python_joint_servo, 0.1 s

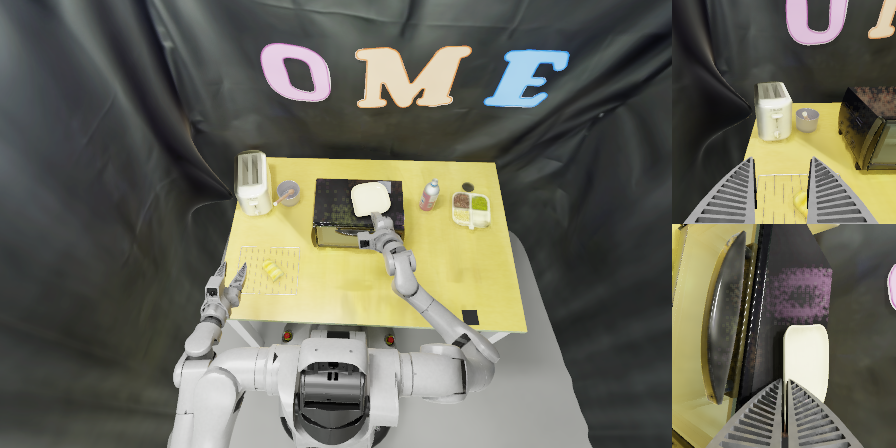R joints -61 -41 -37 -126 -61 -38 49, 615 -123 224, 82 17 -55, 54 11 84, 3. L joints 137 9 -37 -159 -35 33 -5, 368 349 281, 90 -2 -43, -2 -100 0, 58. Camera -118 -12 1451, 49 2 -87, 3 -100 -1
right.servo_j([-1.070, -0.722, -0.652, -2.205, -1.070, -0.659, 0.858])
right.gripper.move(0.003)
left.servo_j([2.385, 0.154, -0.641, -2.778, -0.608, 0.568, -0.090])
left.gripper.move(0.058)

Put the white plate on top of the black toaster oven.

right.servo_j([-1.062, -0.721, -0.651, -2.205, -1.070, -0.659, 0.866])
right.gripper.move(0.017)
left.gripper.move(0.060)
